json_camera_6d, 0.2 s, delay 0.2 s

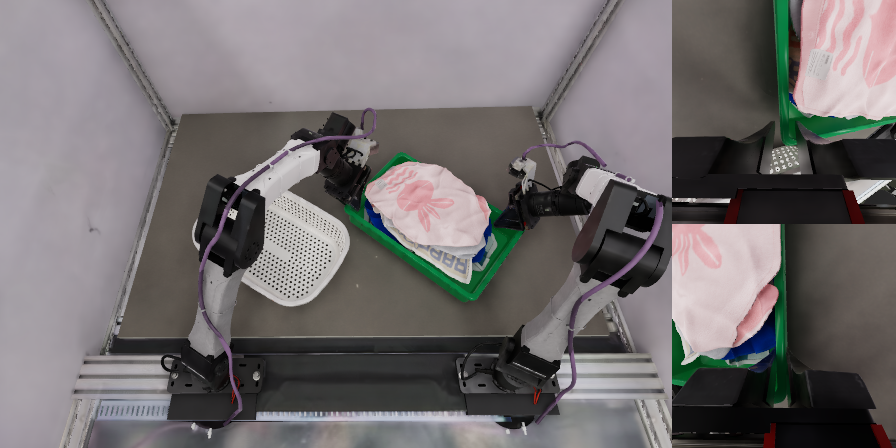R 405 -10 928, -64 3 77, 66 -48 57, 12. L 41 -56 944, 49 30 82, 71 40 -57, 32. Camera 860, -4 -49 -87
{"right": {"position": [0.405, -0.010, 0.928], "rotation": [-0.390, -0.874, -0.290, 0.661, -0.484, 0.573], "gripper": 0.012}, "left": {"position": [0.041, -0.056, 0.944], "rotation": [0.497, -0.868, 0.016, 0.715, 0.399, -0.575], "gripper": 0.032}}

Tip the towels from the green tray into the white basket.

{"right": {"position": [0.405, -0.010, 0.928], "rotation": [-0.388, -0.875, -0.288, 0.662, -0.482, 0.574], "gripper": 0.000}, "left": {"position": [0.047, -0.045, 0.963], "rotation": [0.497, -0.867, 0.031, 0.721, 0.393, -0.570], "gripper": 0.031}}
